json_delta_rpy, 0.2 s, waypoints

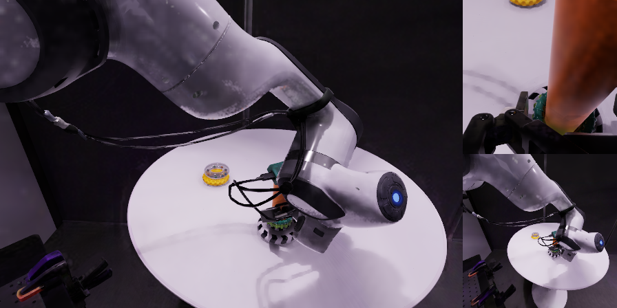R 653 -168 63, 26 72 -65, 94 -34 0, 84. Camera 186 -479 525, 61 63 -48, 72 -70 0

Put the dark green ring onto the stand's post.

{"arm": {"position": {"x": -7.4, "y": -17.0, "z": 10.8}, "rotation": {"roll": 0.1, "pitch": 0.0, "yaw": -0.1}}}
